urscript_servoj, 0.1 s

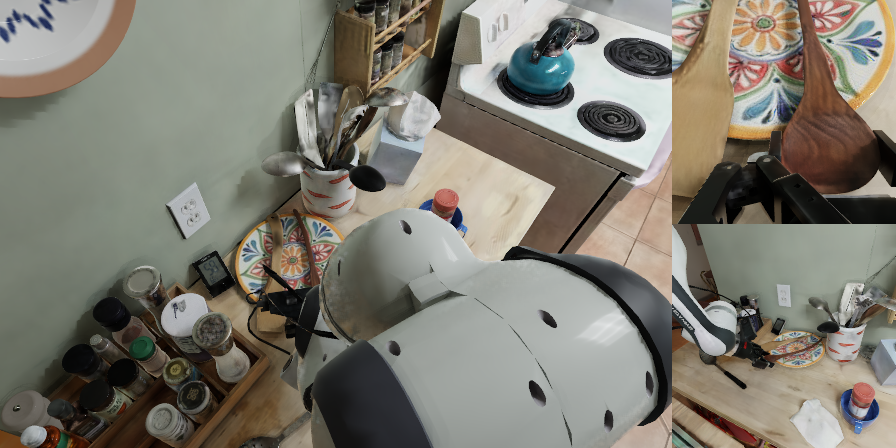R joints -34 11 10 -148 -149 153 -19, 434 -217 30, 53 -48 -70, -65 -76 3, 67. Camera 149 54 866, 39 -44 -81, -75 -66 0
servoj([-0.5928, 0.1845, 0.1695, -2.5901, -2.6037, 2.6740, -0.3403])
rq_move(61)

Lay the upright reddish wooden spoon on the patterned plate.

servoj([-0.5925, 0.1755, 0.1704, -2.5972, -2.5986, 2.6713, -0.3434])
rq_move(175)
